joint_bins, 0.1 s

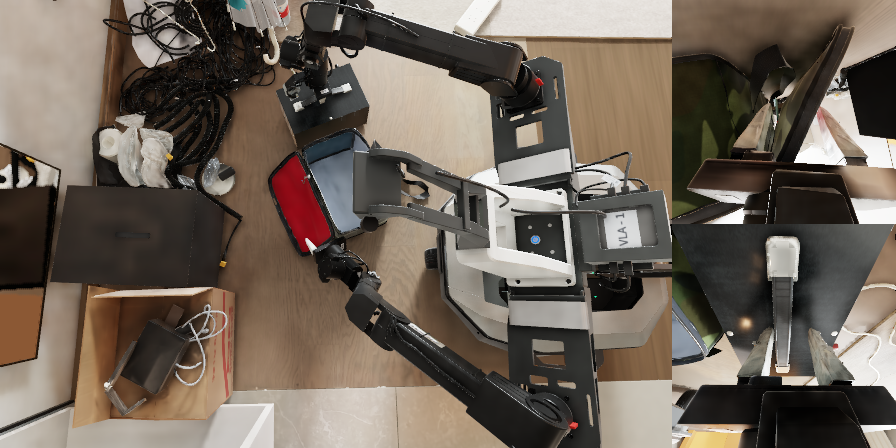R joints -21 132 -95 8 14 -39, 386 -488 155, 2 -1 -100, 39 -92 1, 44. L joints -32 173 -118 -52 -5 -127, 386 -53 76, 55 -62 -56, 83 45 31, 59. Camera 328 113 1193, 0 -18 -98, -100 -1 0

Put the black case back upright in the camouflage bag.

128 128 127 129 128 128 112 128 128 128 128 128 128 151
